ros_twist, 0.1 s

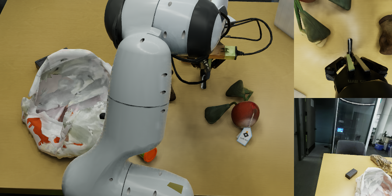R 617 -173 20, 1 0 -100, 0 100 0, 13. Camera -393 -77 967, 68 7 -73, 9 -100 0

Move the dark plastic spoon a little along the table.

twist: {linear: {x: -0.046, y: 0.007, z: 0.087}, angular: {x: 0.00, y: 0.00, z: 0.51}}
gripper: {position: 0.000}
